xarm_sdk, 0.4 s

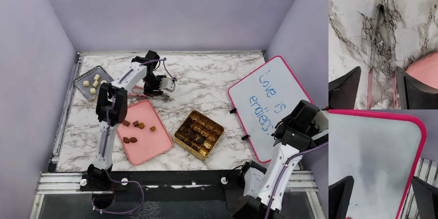R 138 -490 219, 28 -82 -50, -95 -32 0, 88. L 451 93 50, 6 -37 -93, -97 21 -15, 53. Camera -176 45 953, 50 0 -87, -1 -100 0
right.set_servo_cartesian([137.9, -490.4, 218.7, -179.9, -60.2, -71.5])
right.set_gripper_position(850)
left.set_servo_cartesian([450.7, 92.6, 50.1, -171.1, -20.1, -105.5])
left.set_gripper_position(512)

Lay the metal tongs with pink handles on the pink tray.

right.set_servo_cartesian([138.0, -490.3, 218.7, -179.8, -60.2, -71.6])
left.set_servo_cartesian([448.4, 94.5, 25.6, -173.3, -19.5, -104.8])
left.set_gripper_position(516)
